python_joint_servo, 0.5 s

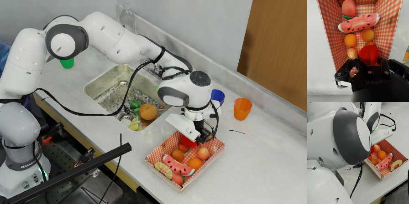R joints 0 37 -44 -108 35 131 -59, 482 -405 71, 0 0 -100, 4 100 0, 60. Camera -265 -872 1288, 49 44 -75, 67 -74 0
arm.servo_j([0.003, 0.638, -0.771, -1.884, 0.603, 2.288, -1.037])
arm.gripper.move(0.060)

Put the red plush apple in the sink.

arm.servo_j([0.067, 0.546, -0.859, -1.917, 0.533, 2.231, -1.016])
arm.gripper.move(0.019)
